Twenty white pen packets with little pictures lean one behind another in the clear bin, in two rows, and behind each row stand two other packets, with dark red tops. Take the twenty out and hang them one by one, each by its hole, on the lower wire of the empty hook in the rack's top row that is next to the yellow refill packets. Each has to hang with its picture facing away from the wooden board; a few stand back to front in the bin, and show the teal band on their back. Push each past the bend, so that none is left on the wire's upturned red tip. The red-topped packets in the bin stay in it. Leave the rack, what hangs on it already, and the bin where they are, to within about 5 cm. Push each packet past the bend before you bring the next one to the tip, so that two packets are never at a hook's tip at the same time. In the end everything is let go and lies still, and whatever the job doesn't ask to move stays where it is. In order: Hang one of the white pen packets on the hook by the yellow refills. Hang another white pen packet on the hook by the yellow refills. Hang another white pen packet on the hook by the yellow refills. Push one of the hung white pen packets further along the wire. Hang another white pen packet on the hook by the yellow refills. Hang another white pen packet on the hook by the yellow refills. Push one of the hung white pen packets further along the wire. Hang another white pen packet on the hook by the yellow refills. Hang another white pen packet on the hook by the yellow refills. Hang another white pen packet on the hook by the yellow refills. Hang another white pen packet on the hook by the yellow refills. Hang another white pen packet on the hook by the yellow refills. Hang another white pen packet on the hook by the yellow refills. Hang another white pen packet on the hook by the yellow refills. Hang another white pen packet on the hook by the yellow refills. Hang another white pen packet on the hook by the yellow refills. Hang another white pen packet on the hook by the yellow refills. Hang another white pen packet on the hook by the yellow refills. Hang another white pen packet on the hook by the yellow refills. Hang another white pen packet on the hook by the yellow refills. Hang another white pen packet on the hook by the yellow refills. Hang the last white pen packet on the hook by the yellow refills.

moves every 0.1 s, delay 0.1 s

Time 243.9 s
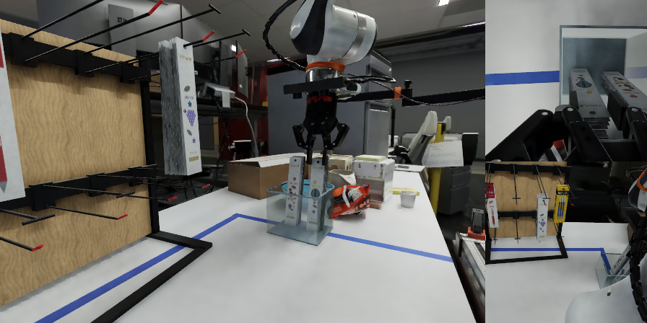C508 R545524402489598484420501559033e590392322

R500501499500500500467
R500501499500500500467
R500500499
R500500499
R500500499
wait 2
R500501500
R500501500
R500501500
R500494499
R500489499
R500474499
R500461500
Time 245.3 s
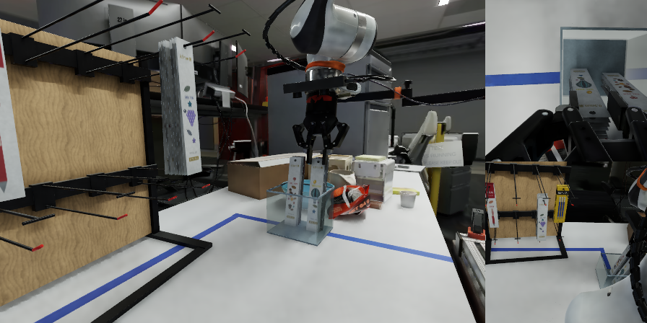C508 R545523401488598483420501559033e592392320

R502444503
R504432504
R506427503502498499490
R507426502503497498490
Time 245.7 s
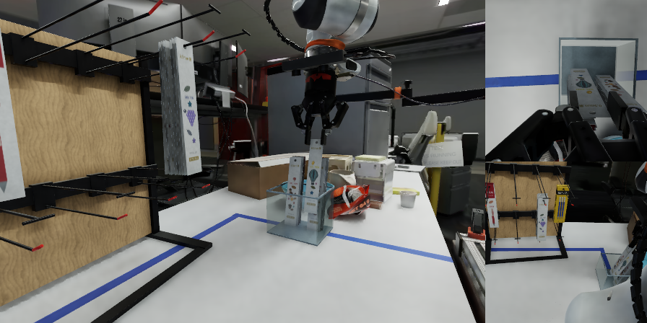C508 R544506401487597482419500559033e597391314

R506438496503489497490
R505449491504482496490
R501462483505477496490
R498470477505474496490
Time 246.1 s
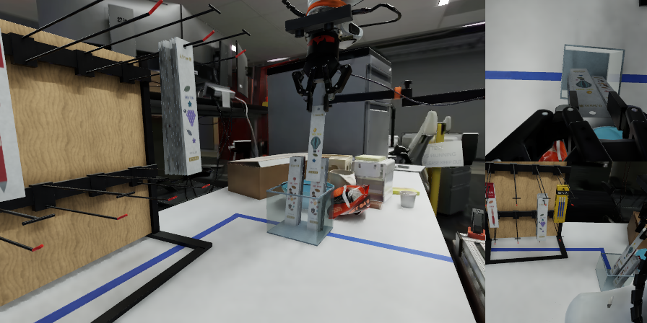C508 R544489398489598482413499548033e603392306

R497477472505472497490
R497481469506471497490
R497485467506471498490
R497488465506471498490
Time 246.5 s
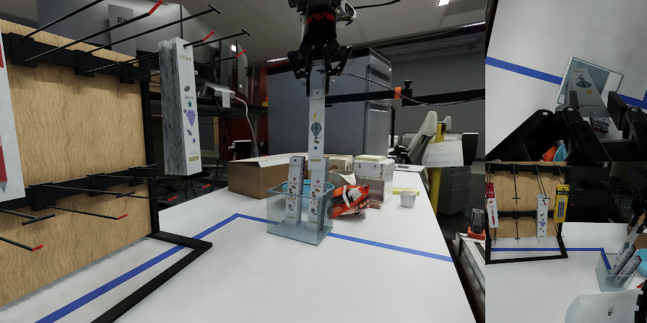C508 R541482390494598482404499527033e607393302

R496490464506471498490
R495491464507472499490
R493492465507472499490
R492492466507471499490
